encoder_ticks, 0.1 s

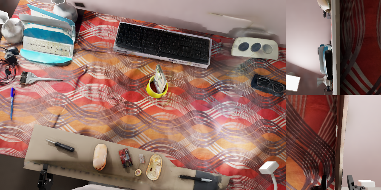R joints -64 6 0 -78 -75 2 -75, 72 -302 4, 98 -17 0, 0 0 100, 35. L joints 61 8 -3 -75 74 -3 74, 78 324 4, 98 18 0, 0 -1 -100, 36. Camera 156 18 850, 33 -1 -95, 17 -98 7
1317,2114,2052,1159,1195,2073,1191,35,2737,2139,2016,1197,2891,2016,2891,36

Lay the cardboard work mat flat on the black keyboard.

1317,2114,2050,1159,1197,2073,1192,31,2737,2138,2016,1198,2892,2017,2889,31
